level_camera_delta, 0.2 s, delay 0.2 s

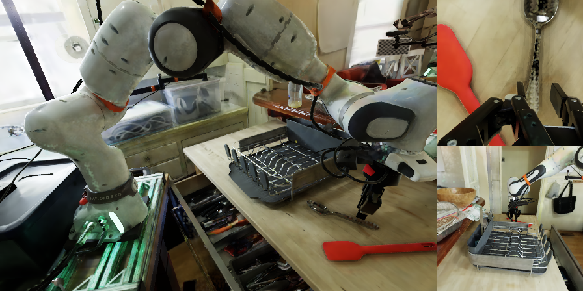R 339 455 449, -15 98 9, 54 0 84, 32. Camera 503, -5 43 90, 99 12 0

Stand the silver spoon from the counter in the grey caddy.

R502524501500500500499
